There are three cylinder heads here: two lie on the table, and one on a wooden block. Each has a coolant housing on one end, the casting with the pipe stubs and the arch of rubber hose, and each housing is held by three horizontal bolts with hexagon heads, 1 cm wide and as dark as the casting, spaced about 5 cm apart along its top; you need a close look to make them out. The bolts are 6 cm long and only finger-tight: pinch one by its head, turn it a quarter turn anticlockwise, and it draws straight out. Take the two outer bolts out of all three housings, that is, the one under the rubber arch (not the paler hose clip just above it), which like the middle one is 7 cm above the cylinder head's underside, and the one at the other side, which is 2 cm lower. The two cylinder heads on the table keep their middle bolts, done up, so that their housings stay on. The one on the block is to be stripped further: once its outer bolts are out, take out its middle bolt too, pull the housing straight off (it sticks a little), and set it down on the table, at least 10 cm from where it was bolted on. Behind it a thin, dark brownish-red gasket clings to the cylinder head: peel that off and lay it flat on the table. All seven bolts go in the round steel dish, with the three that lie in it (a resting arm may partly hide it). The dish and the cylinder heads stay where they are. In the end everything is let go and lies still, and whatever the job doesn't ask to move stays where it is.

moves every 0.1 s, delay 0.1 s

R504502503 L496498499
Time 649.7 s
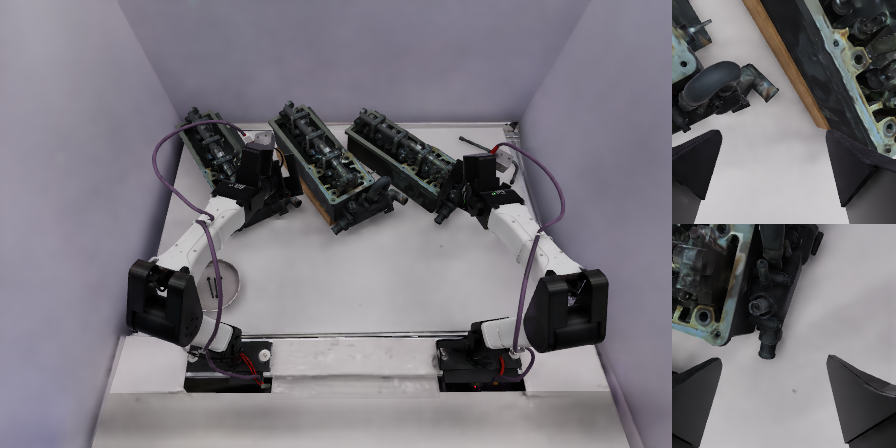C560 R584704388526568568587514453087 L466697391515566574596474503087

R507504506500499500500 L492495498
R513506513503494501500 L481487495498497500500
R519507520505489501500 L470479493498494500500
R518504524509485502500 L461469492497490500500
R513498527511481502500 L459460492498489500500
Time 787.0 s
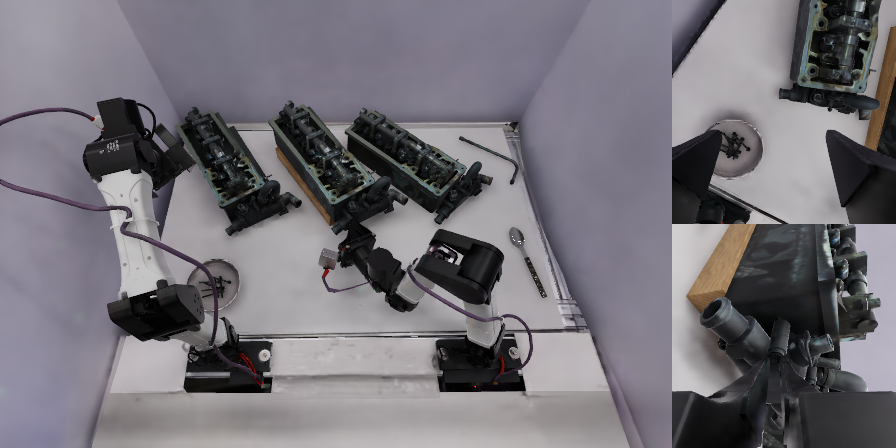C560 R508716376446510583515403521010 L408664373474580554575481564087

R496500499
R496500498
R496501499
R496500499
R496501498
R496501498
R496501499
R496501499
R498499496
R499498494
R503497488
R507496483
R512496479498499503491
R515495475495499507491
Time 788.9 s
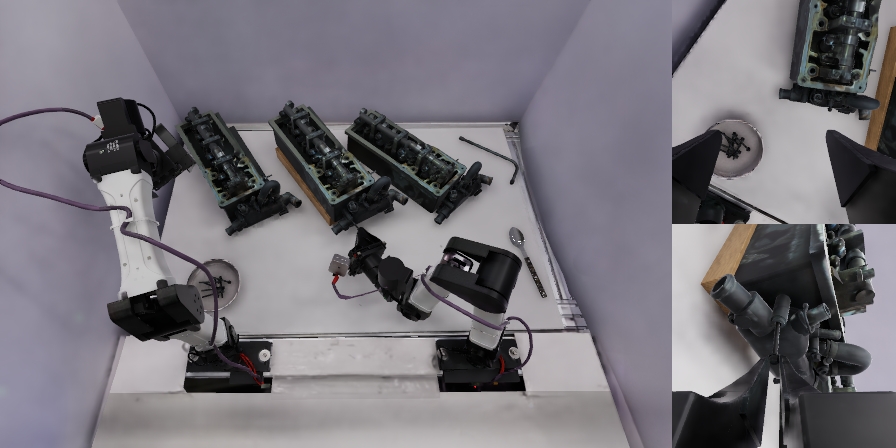C560 R513715368445511583526408529010 L408664373474580554575481564087

R513494477489502519491
R506495474491500515491
R500497472492497511491
R488502468491494508491
R480508465489491507491
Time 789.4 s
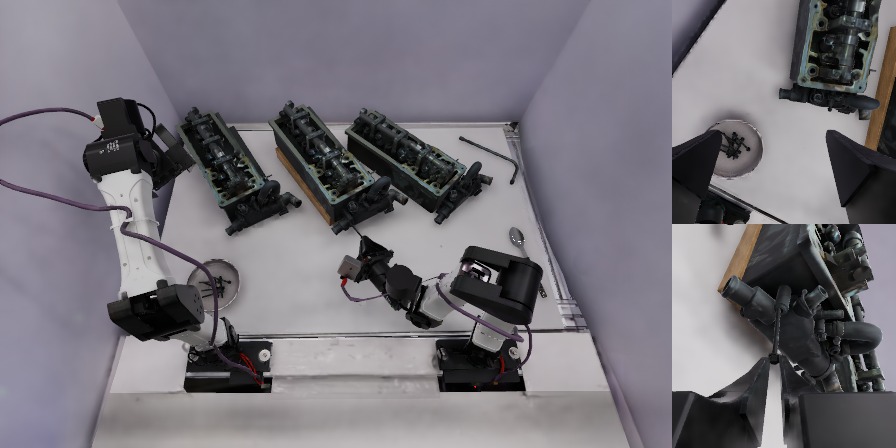C560 R515714361443510581541418539010 L408664373474580554575481564087

R471510468488490506491
R464509472487489507491
R464504479488491507491
R458501483488491507491
R455505485487490506491
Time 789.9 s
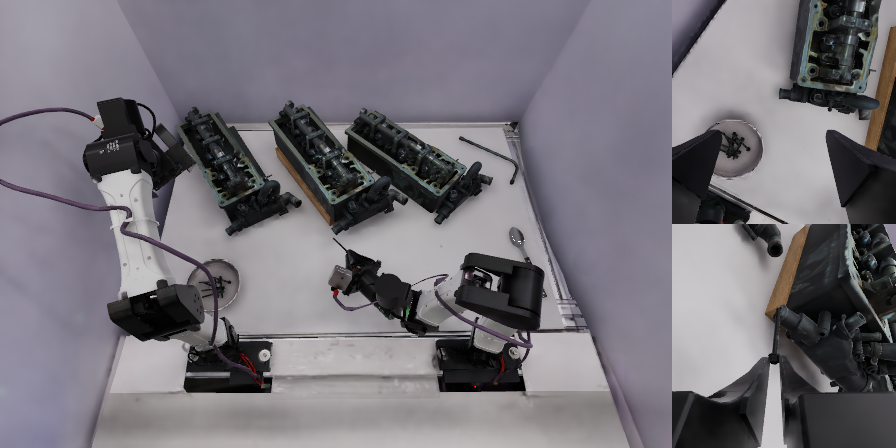C560 R504715352434515574542426553010 L408664373474580554575481564087

R450507486486488505491
R461508487488490503491
R461507486488489503491
R459506486487489503491
R451504487486488504491
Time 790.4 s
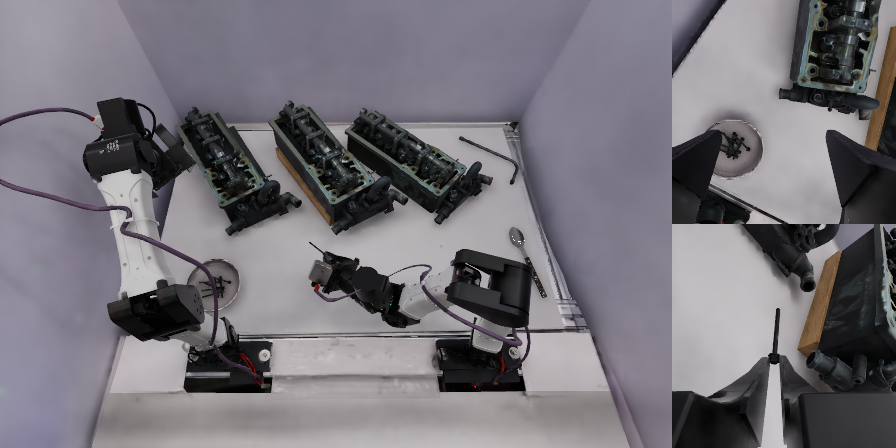C560 R489716351427520565540436565010 L408664373474580554575481564087

R459503487488490503491
R460503487487490503491
R459504486486489502491
R452503486485488503491
R461502487488490502491
